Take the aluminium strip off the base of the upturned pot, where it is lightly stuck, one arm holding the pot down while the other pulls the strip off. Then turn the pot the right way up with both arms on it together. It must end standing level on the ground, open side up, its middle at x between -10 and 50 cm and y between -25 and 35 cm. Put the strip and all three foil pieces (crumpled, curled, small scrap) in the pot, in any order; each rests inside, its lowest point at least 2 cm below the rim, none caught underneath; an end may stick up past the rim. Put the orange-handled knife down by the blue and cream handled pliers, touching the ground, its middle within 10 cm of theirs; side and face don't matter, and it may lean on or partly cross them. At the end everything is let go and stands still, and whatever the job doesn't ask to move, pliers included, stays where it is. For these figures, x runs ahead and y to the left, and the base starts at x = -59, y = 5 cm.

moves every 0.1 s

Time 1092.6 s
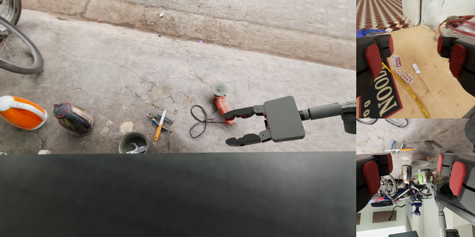C566 R557688320415553500500499400106e658584268 L302732184441537428424504565106e375625248 E500565

R500494500 L495503493e497512499
R500497500 L496504494498500501500
R500497499 L495503495
R500498500 L496504496
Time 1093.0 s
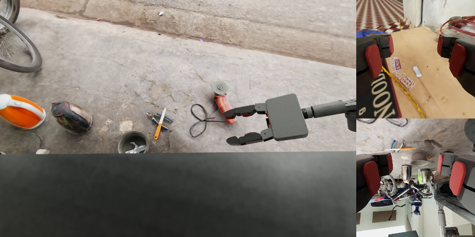C567 R563691320415553500499499400106e665588267 L305736183441535428424504565106e380631249 E500565

R500496500 L497502496499499501500
R499496500 L498503498
L499505500
R500498500 L500505500
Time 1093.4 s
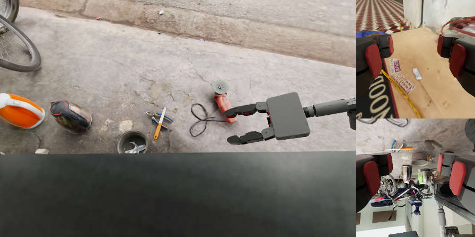C566 R562683320415553500499499400106e665581267 L303729182441534427423504564106e378625249 E500565

R500497500 L500505500
L501505500
R500498500 L500504500
R499498500 L500504500
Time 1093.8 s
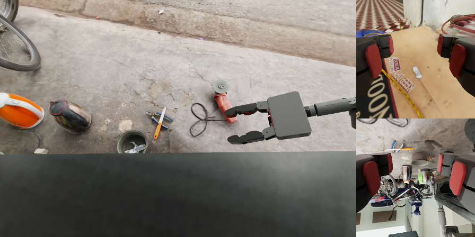C566 R562682321415553500499499400106e666580267 L303729182441534427423504564106e378625249 E500565

R499498500 L500504500
L500504500e500503500
L500504500
L500504500
